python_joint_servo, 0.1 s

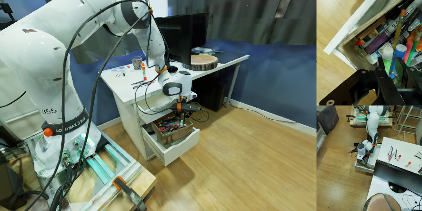R joints 6 65 -14 -102 40 161 -66, 560 -119 -176, 0 0 -100, -46 89 0, 25. Camera -40 -475 431, 59 57 -57, 66 -75 -7
arm.servo_j([0.104, 1.128, -0.240, -1.777, 0.705, 2.817, -1.147])
arm.gripper.move(0.025)

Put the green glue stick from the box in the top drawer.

arm.servo_j([0.093, 1.156, -0.228, -1.750, 0.694, 2.825, -1.172])
